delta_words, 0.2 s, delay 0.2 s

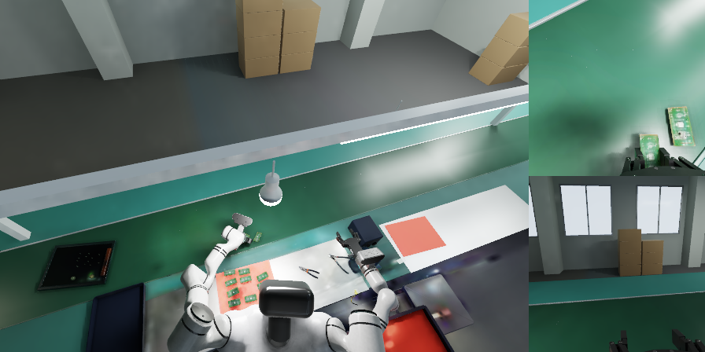R 411 1036 486, -22 28 93, 97 0 23, 64. L -62 1236 541, 14 92 35, 93 0 -36, 27. Camera 1262, 3 78 62, 100 -3 0

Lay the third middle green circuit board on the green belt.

L right 1 down 11 tipaway 0 open 13
